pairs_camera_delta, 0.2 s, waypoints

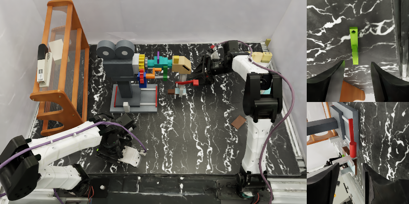R 172 -100 1018, -84 11 53, 51 50 70, 37. L -175 198 910, 2 53 85, -37 79 -48, 41. Camera 921, -4 -52 -85

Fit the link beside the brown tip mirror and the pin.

R: position x=+0 y=+0 z=+0 grip=+1 | L: position x=-3 y=+5 z=+15 rotation rx=+0.3 ry=+0.6 rz=+0.2 grip=+1
